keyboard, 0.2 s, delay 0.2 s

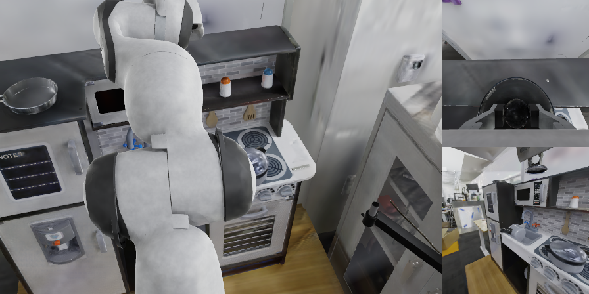R -143 552 935, -17 86 48, 96 3 29, 30. Camera 991, 1 69 72, 100 -2 0

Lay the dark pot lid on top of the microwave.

> a6 f9 w9 x7
